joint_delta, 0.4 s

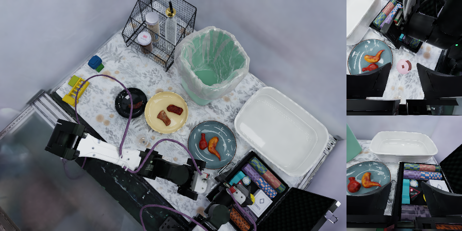R joints 1 81 4 69 5 -5, 327 -319 89, 98 -8 -16, -7 -99 11, 91. L joints -67 112 78 3 0 -1, 220 -196 129, 35 -78 -51, -91 -41 1, 76. Camera 188 -95 963, 18 16 -97, 66 -75 0

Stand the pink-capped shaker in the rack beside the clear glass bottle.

L499533479559496498501
